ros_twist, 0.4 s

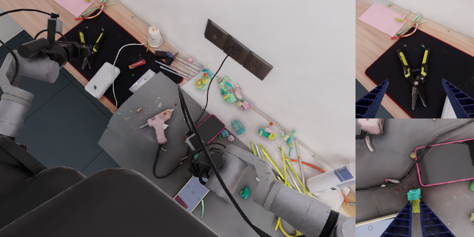R 298 -18 22, 11 32 -94, 94 -33 -1, 15. L 370 630 95, 68 40 -62, 50 -86 0, 103. Camera 158 -19 847, 25 18 -95, 59 -81 0

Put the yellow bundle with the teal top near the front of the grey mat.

right_twist: {linear: {x: 0.042, y: -0.131, z: 0.103}, angular: {x: 0.00, y: 0.00, z: 0.00}}
right_gripper: {position: 0.000}
left_twist: {linear: {x: 0.000, y: 0.000, z: 0.000}, angular: {x: 0.00, y: 0.00, z: 0.00}}
left_gripper: {position: 0.103}
